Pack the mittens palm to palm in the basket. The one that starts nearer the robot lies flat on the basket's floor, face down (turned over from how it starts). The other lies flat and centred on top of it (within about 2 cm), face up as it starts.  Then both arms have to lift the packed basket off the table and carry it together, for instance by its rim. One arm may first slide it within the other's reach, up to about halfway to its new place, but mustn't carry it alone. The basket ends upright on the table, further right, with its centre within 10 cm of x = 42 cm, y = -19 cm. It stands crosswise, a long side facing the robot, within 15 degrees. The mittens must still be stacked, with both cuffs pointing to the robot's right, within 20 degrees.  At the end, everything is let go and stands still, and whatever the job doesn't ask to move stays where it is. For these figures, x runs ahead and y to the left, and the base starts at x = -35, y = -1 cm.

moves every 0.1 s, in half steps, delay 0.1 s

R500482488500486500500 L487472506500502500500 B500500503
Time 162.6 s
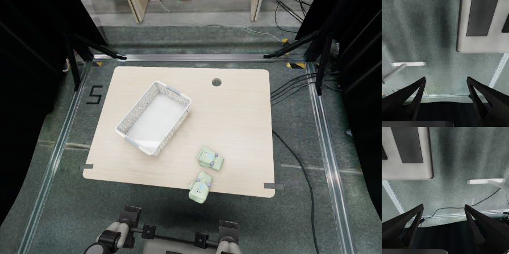C568 R515712218501600502514498599089e561624156 L425713229500600501487501401089e363625183

R497462478500470502500 L479446509500506500500
R501460478498468502500 L470426514502508500500
R504468485500474500500 L474426515502510500500
R502476486500476500500e486454472 L473430510498510500500e504436453
R498484486498482500500e486460482 L483450506500508500500e508448467
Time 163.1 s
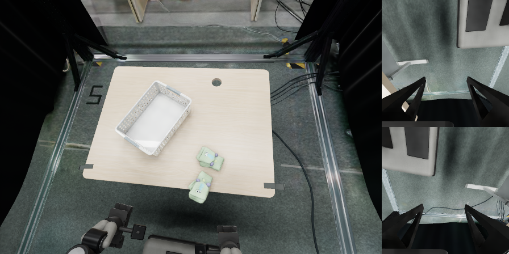C568 R514706212499600499491501600089e561617149 L419699231501600500478500402089e361615175

R502476502502482500500 L480444515502508500500
R498474502504476501500 L478436517500510500500
R499478490500472502500 L472426516500510500500
R503484492500482500500 L479446513502506500500
R499484492500482500500e488476485 L483450508500506500500
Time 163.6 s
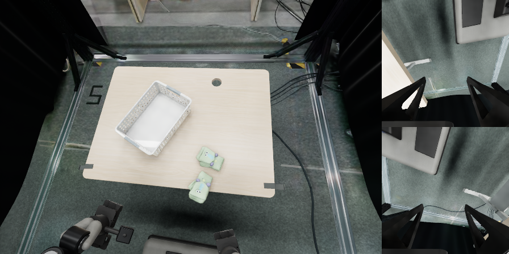C568 R515701211498600499475500597089e559610143 L414685234500600502471502404089e362606166

R497482490500476500500e486472482 L483440508498510500500
R502474498502474500500 L478424515500510500500e508472467
R498478502502482500500 L483444512e509478475
R501480490498476500500 L487446510502504500500
R502476486498466502500 L491436509500510498500
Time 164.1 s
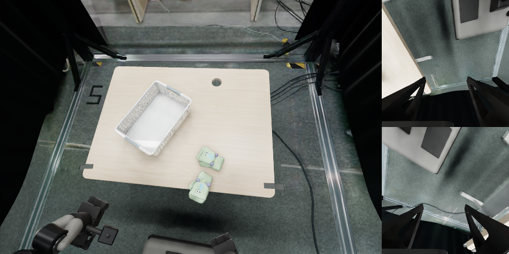C568 R513697208496600497456501590089e557606139 L409672235499600500465500406089e363601159

R505480493502476500500 L489450509
R507478493502474500500 L491476507
R502474486498464500500
R506466485500460500500e488482481 L504502498
R508464485500460500500e486482482
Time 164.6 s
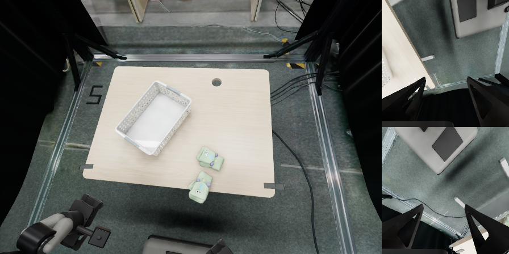C568 R514691205496600495433501574089e555604135 L408665237499600502462502408089e363600158

R502464484500462500500
R496466486500466500500
R500472488500474500500
R503478490500480500500
R503482492500486500500
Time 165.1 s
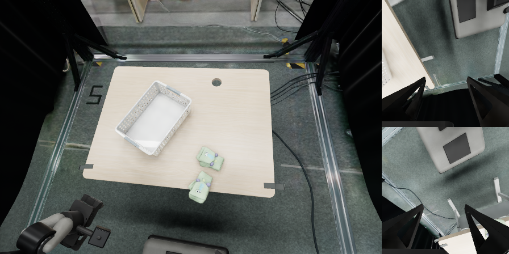C568 R514685200496600494416500554089e554602131 L408665237500600501462501407089e363600158

R501484494498490500500
R501486496500492500500
R501488496500492500500
R501488494500492500500
R499486494500492500500
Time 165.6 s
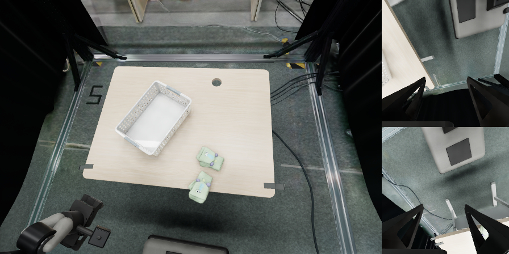C568 R514682199496600492412500548089e553601130 L408665237500600501462501407089e363600158

R501488496500492500500 Le508492497
R500494498 Le508492497
L503490506
L507486507
L501504496
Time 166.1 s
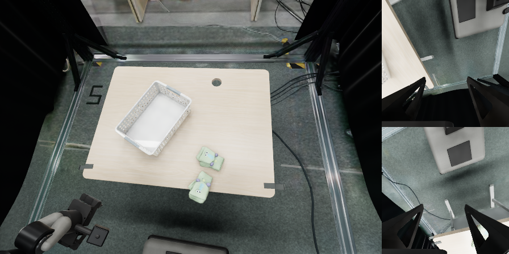C568 R514681198496600492411500545089e553601129 L407664238500600501463501407089e364599157

L499508494
hold
hold
hold
hold
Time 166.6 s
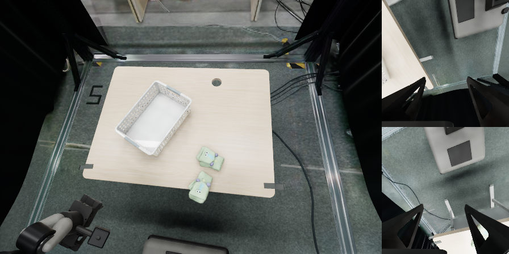C568 R514681198496600492411500545089e553601130 L407665236499600500462499407089e364599157

B505501500
B509503500
B514504500
B517506500
B518506500
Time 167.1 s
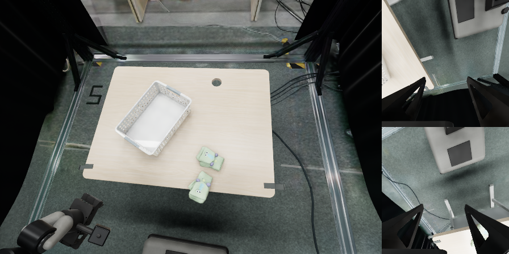C568 R513681200497600492410500545089e553601132 L407665239500600500462500407089e364599160

B519507500
B519507500
B519507500
B519507500
B518507500
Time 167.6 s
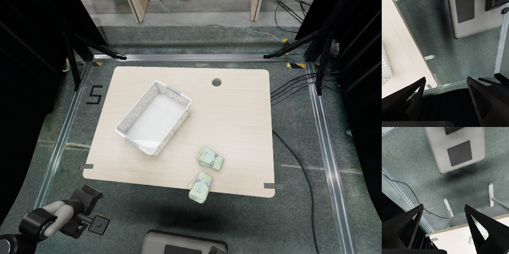C568 R512681207497600493410500545089e552601138 L405665245500600500463500407089e362599166

B518507500
B518507500
B518506500
B519506500
B519506500
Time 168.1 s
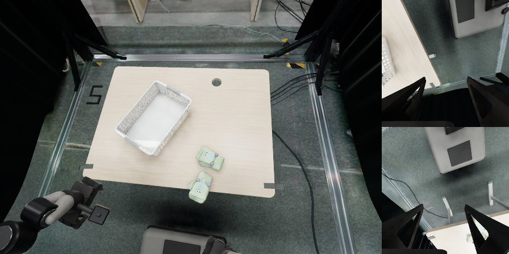C568 R511681213497600493410500545089e550601144 L404665251500600500463500407089e361599172

B519507500
B518507500
B518507500
B518507500
B518507500
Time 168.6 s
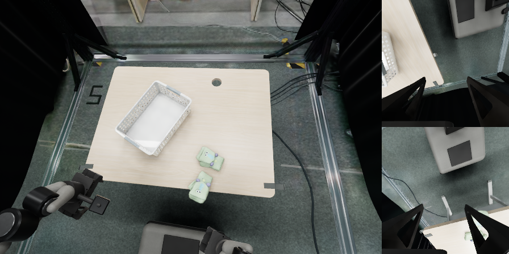C568 R510681219497600493410500545089e549601150 L403665257500600500463500407089e360599178

B519507500
B519507500
B519507500
B519506500
B518506500
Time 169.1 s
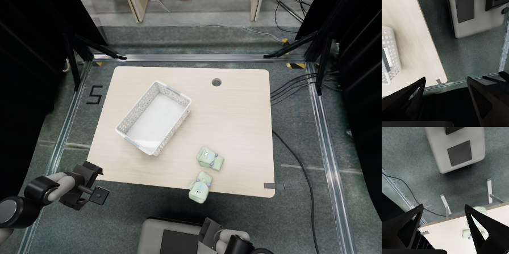C568 R508681225497600493410500545089e548601156 L402665264500600500463500407089e359599184

B518506500
B518507500
B518507500
B518507500
B519507500
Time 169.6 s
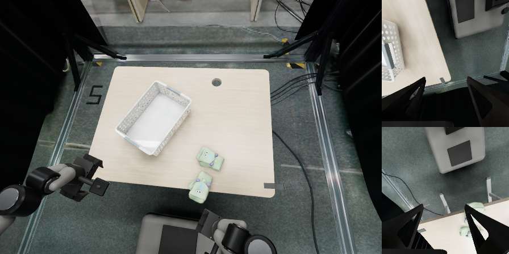C568 R507681232497600493410500545089e547601163 L401665270500600500463500407089e358599191

B519507500
B519507500
B519507500
B518507500
B518506500
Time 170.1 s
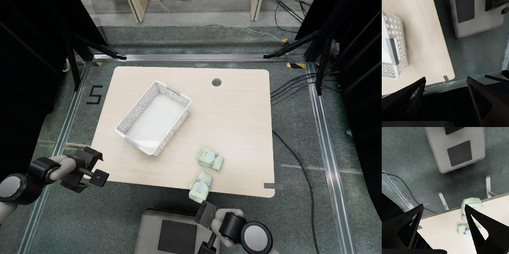C568 R506681237497600493410500545089e546601169 L399665276500600500463500407089e356599196

B518506500
B518506500
B519507500
B519507500
B519507500
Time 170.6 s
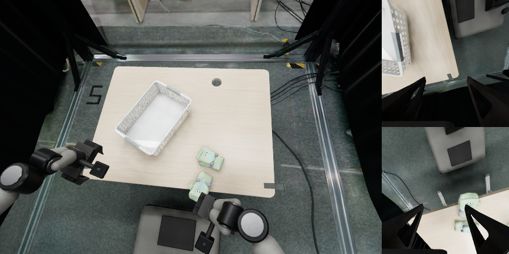C568 R505681243497600493410500545089e544601175 L398665282500600500463500407089e355599202

B518507500
B518507500
B518507500
B518507500
B519506500
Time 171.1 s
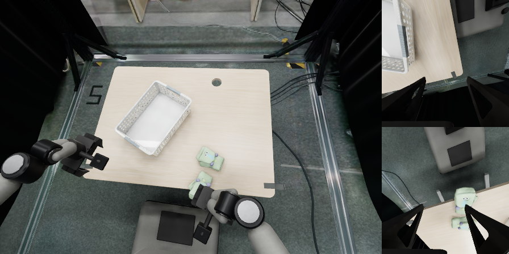C568 R504681249497600493410500545089e543601181 L397665288500600500463500407089e354599209

B519506500
B519506500
B519507500
B518507500
B518507500
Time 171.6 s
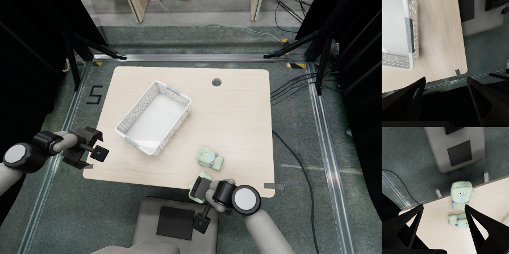C568 R503681256497600493410500545089e542601187 L396665294500600500463500407089e353599215

B518507500
B518507500
B518507500
B519507500
B519507500
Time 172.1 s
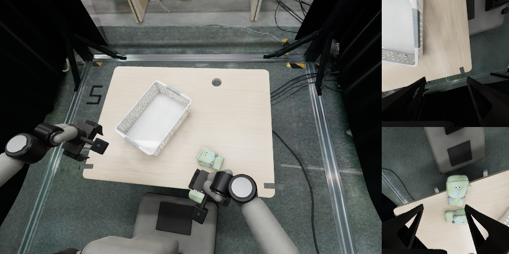C568 R501681262497600493410500545089e541601193 L395665300500600500463500407089e352599221

B519506500
B519506500
B518506500
B518507500
B518507500
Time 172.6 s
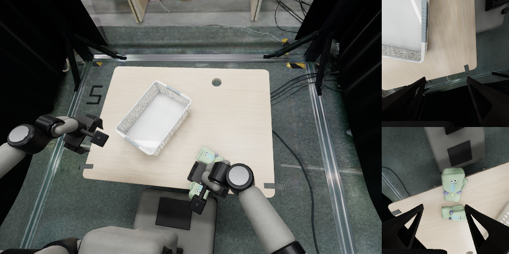C568 R500681268497600493410500545089e540601199 L394665306500600500463500407089e351599227

B518507500
B519507500
B514505500
B509504500
B505502500
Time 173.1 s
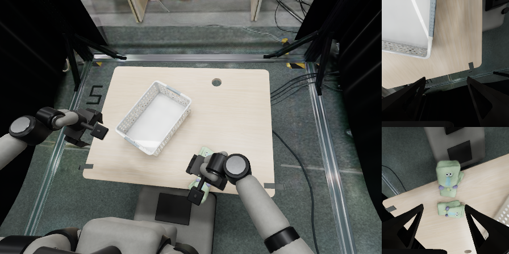C568 R499681273497600493410500545089e539601204 L392665312500600500463500407089e350599232

hold
hold
hold
R494528499
R486554500
R485546496
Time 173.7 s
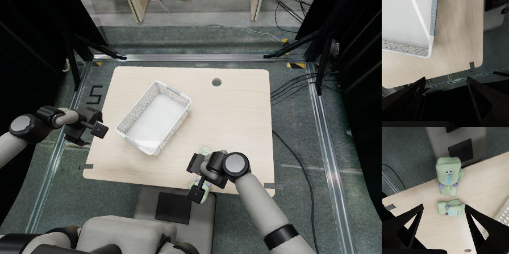C568 R500685274498600493411501545089e539602206 L392665312500600500462500407089e349599233

R485542496
R490542501
R490546497
R492536497
R492528499
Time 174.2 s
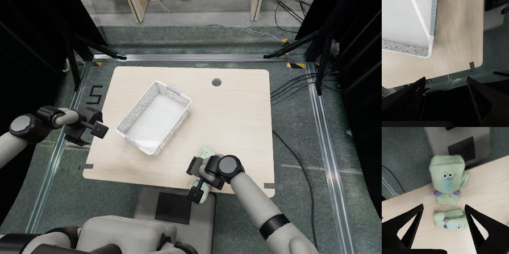C568 R498695274498600493410501544089e540604211 L392665312500600500463500407089e349599233

R492522497
R494520499
R496516500
R496516499e495494509
R496514499e493494509
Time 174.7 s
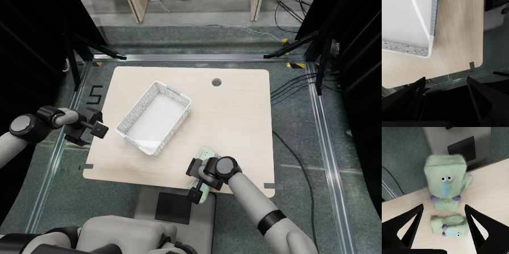C568 R497699272497600491410501544089e541604213 L392665312500600500463500407089e349599233

R497510506
R495506511
R499508504
R498506502
R498504502
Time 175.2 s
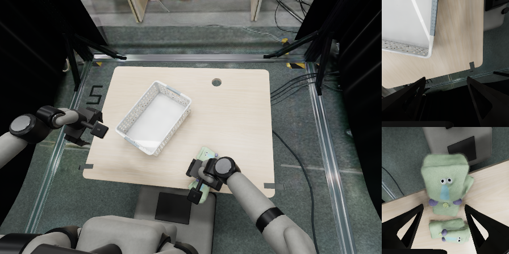C568 R497700273497600492410501544089e540604215 L392665312500600500462500407089e349599233

hold
hold
hold
hold
hold
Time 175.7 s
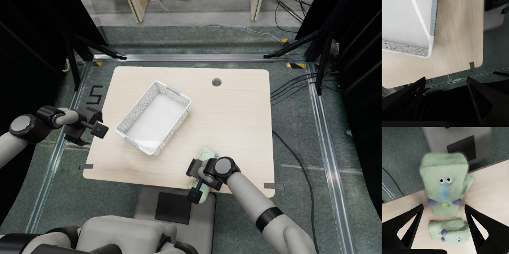C568 R497701274497600492410501544089e540604215 L392665312500600500462500407089e349599233

hold
hold
R500500500500502502460
R500500500500502502460
R502500498500500500460
R500500498500500500460
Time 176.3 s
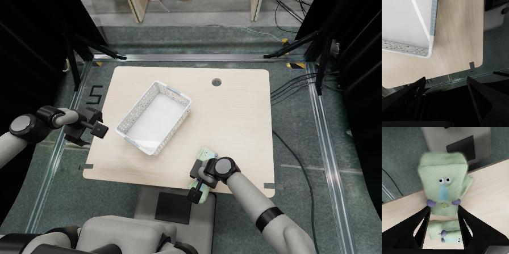C568 R497701274496600493410500544054e540604215 L392665312500600500462500407089e349599233

R500498500500500500460
R500498500500500500460
R500498500500500500460
R500468498 L522488495503502490500
R498440498 L543476491505504477500
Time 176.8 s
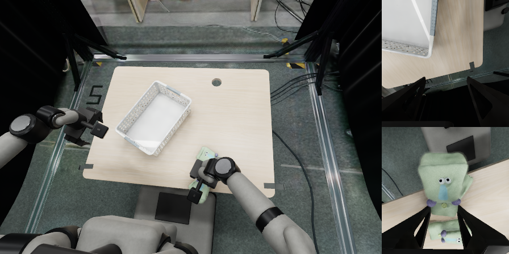C568 R497700273496600492411500545054e540604214 L394665312502600500462500407089e349599232

R502450502 L532478494506504483500
R493448509501500510490 L526478495508506485500
R487438506497502523490 L531478494507506477500
R490430513499504522490 L535476492507506475500
R487438526497506527490 L535474494509506473500
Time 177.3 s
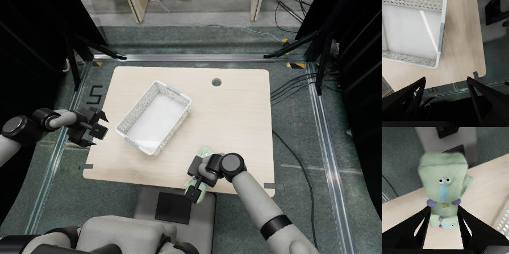C568 R494686275484598492412490547054e539602210 L402661311521598504460512409089e349599228

R472444532496504535490 L541474489510508467500
R465450541497506539490 L541474489510510465500
R456462538495504541490 L537474489510508465500
R458466538495504543490 L537480489507508463500
R458466538495506543490 L533482490507508463500
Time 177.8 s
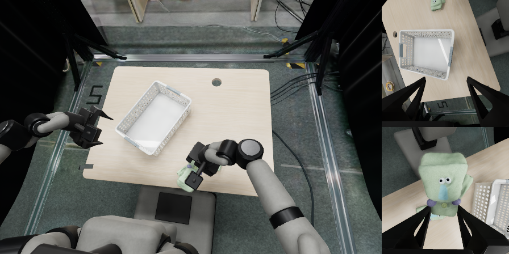C568 R487675284454588490422465553054e540603215 L413653308551586509459533415089e349599223

R460466537495506541490 L533482490507508463500
R460466537495504541490 L529480492505506463500
R462466537497504543490 L530480494506506465500
R462466535497504543490 L531480494508506465500
R462466535495506543490 L531482492507506463500
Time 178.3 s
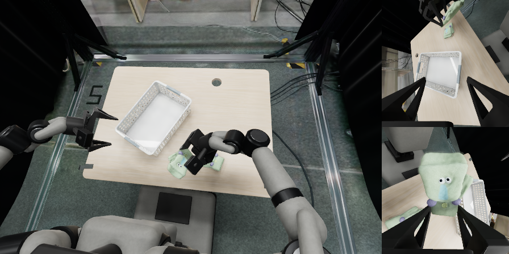C568 R478668293426567491442443558054e542607225 L423648306576564509466552422089e348601223

R462464537495506543490 L529482492507506463500
R462464537497504543490 L531480494507506463500
R462462537497504543490 L533478494507508463500
R459460539495506543490 L537478491507510463500
R459460541495506543490 L539480491506510465500
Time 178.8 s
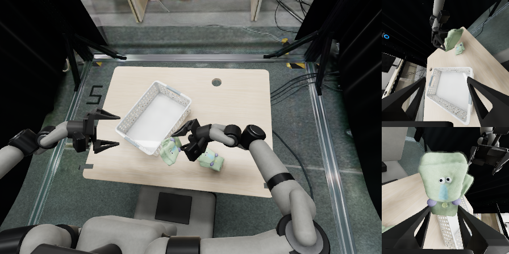C568 R470660302407536494468430564054e543615235 L430641304593535508481567428089e347602227

R459458541497504541490 L541480489506508467500
R463460539499504536490 L537482489506508471500
R472466530500504528490 L529488490505506477500
R477470525499502522490 L525490493504506483500
R481474523500502516490 L522492495502504488500
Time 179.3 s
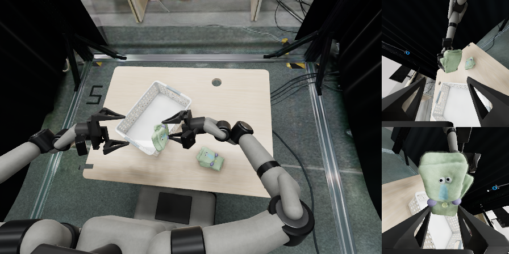C568 R462653310401511497489426567054e542622243 L439636302599511503494573432089e347605235

R482474520502502514490 L520492496503504490500
R486478516502502512490 L515492494501502492500
R490482515499502510490 L513494494501502494500
R494484513499502508490 L511494495501502494500
R494482513501500508490 L511496493501504496500
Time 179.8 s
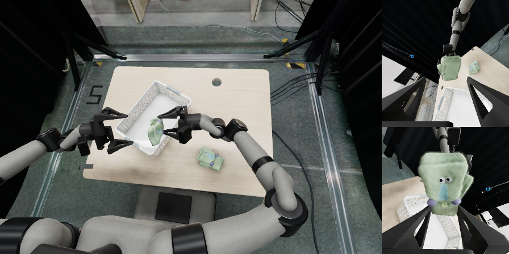C568 R458650313400504497495426567054e541625246 L441635302600504503499574433089e347606239

R494482513501500508490 L511496493501504496500
R493486511501502508490 L511494495
R495488509 L509494495501502496500
R497486508 L509494495
R497488504 L509496493
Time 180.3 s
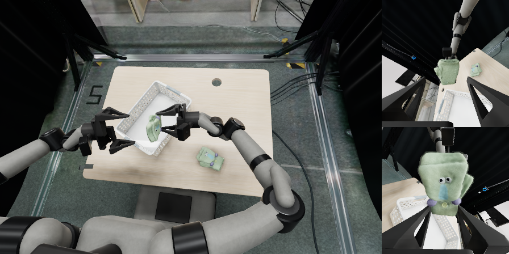C568 R457648315400500498499426567054e541626248 L443634302600502503501574433089e347607240

R499490504 L507496493
R501492504 L505498495
R501492504 L505498495
R500490502 L503498496
R500490502 L503498496
R500494502 L503498496
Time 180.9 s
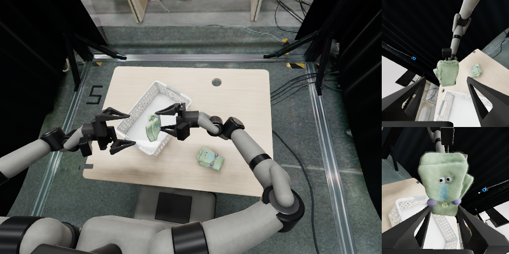C568 R457648315400500498499426567054e541626248 L443634301600501502500575433089e347607240

R500496502
hold
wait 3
L526498501498502498500
L546498500496502499500
L550498496494504499500
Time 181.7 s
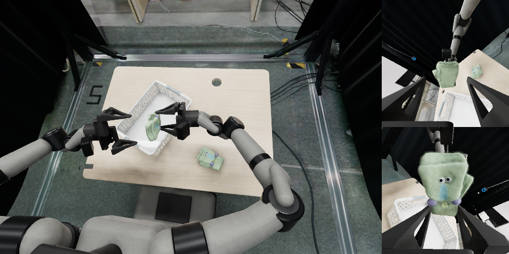C568 R457647315400499498500426567054e541626248 L448633301600501501500574433089e347608242

L540498495
L532496500
L528496499
L524496499
L518496500
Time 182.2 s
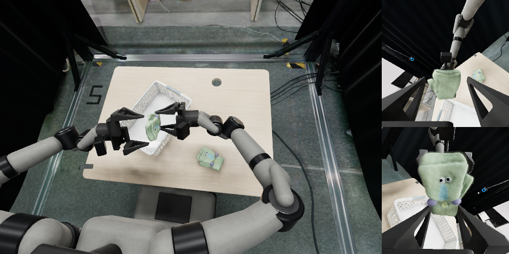C568 R457647315400499498500426567054e541626248 L455634301600500500500572431089e349609247

L516496500
L512498499
L512498499
L512498499
L514496498
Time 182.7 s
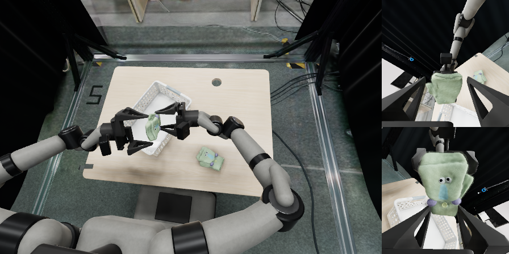C568 R457647315400499498500426567054e541626248 L458634301600500500500572431089e349609249

L512496499
L506496499500500500460
L502498500500500500460
L502498500500500500460
L500498502500500500460
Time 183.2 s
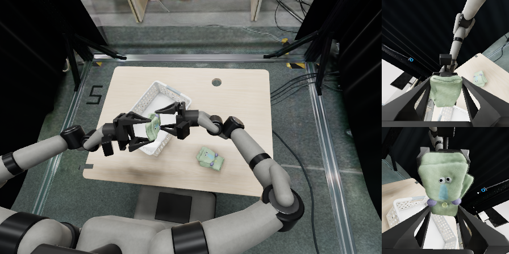C568 R457647316400499499500426567054e541626248 L459634300600500500500572431063e349610250

L500498502500500500460
L500498500500500500460
hold
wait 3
R500500498500500500537
R500500500500500500537
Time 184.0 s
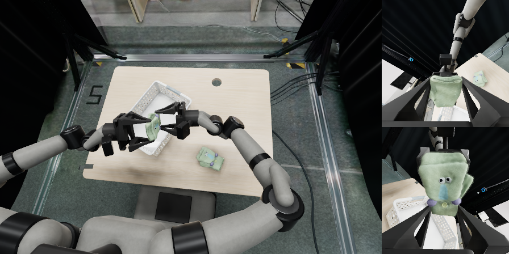C568 R457647316400499499500426567057e541626248 L459634300600500500500572431063e350610250

R500500500500500500533
R500500500500500500513
hold
hold
hold
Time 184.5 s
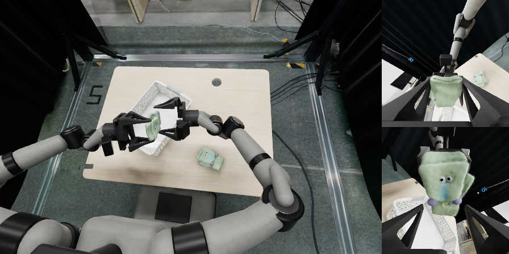C568 R457647316400499498500426567089e541626247 L460633300600500500500572431063e349609250

hold
R530498498 L490502501
R560498497 L478502503
R548498498 L484500500
R548506496491510491500 L476520519505504507490
R553508489484516482500 L468538534512510515490
R554518483479520474500 L473546542519514522490
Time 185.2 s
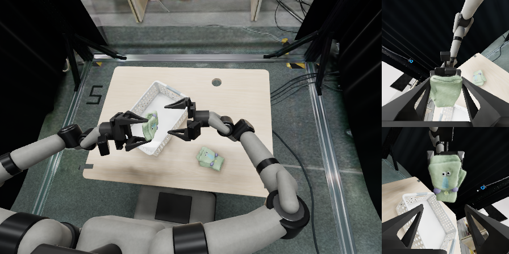C568 R468649314400504503499430571090e542622242 L454635304600504498496575434063e350610251

R546518484478524472500 L489542526521520526490
R532520478479522474500 L497534521522522528490
R528520480481522474500 L493532523522522528490
R528520484480522472500 L495532521524522527490
R526518483478522472500 L494530519524522527490
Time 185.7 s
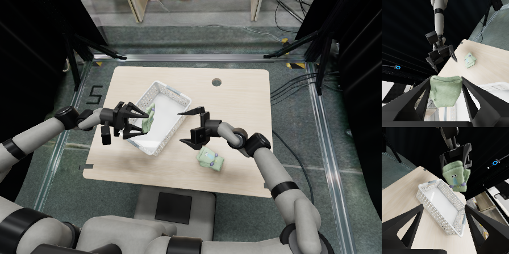C568 R477655311406529519500445584090e543611225 L452644310594528484467582453063e352612259

R526516483478522472500 L494530517522522528490
R526518481478522472500 L494526519524522527490
R524516481480522472500 L494526519524522529490
R522516481480520472500 L494524519524522529490
R524516481478520472500 L494522519526522527490
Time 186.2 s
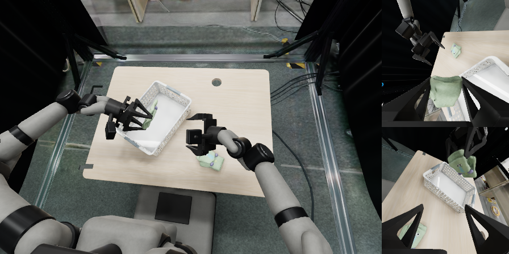C568 R483660307421554529507461592090e541604212 L450651315580554475441577476063e357614267

R522518481478520472500 L496522519526522527490
R522518481479520474500 L494522519524522527490
R520518481479520474500 L494522519524522527490
R522520479478522472500 L495522521524520527490
R520518479478520472500 L495522521524520529490
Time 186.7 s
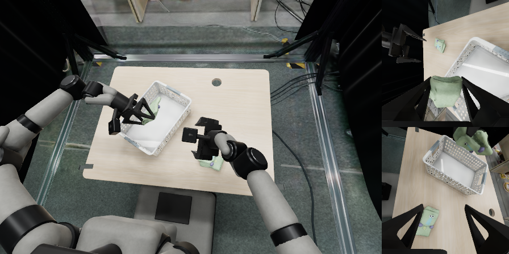C568 R489665303442576529518477596090e538600206 L448657319560576475423563503063e364614274

R520518479478520472500 L495520521526522529490
R522520481477520475500 L495520523526522527490
R516520480477518475500 L493520523524522527490
R518520480477518475500 L491522523524520529490
R515518478479518474500 L493522525526522527490
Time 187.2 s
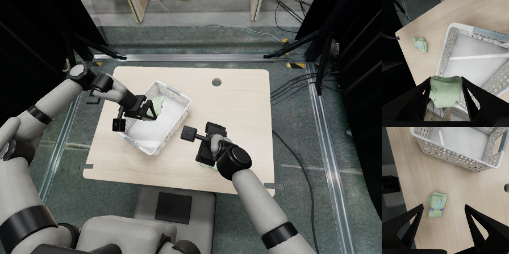C568 R498671298470593520535491593090e537598208 L446664325533593484413537532063e372614280

R515520476477520475500 L495522525526522527490
R517522476479518474500 L492526529524520527490
R518522480481516478500 L491524525521518526490
R513514488488512485500 L495514521514512516490
R510514487491508489500 L496512517512510513490
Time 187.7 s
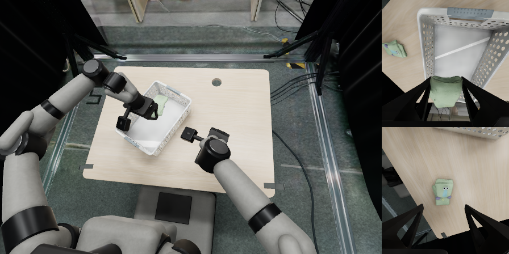C568 R501675294488599508546498589090e536596215 L445669330515599495414515548063e378614283

R515514488491508489500 L492512519512508513490
R515512488493508491500 L494512515509508511490
R509508493495506493500 L496510513507506509490
R507510491493506495500 L496508513507504507490
R507510493493506495500 L496510513505504507490
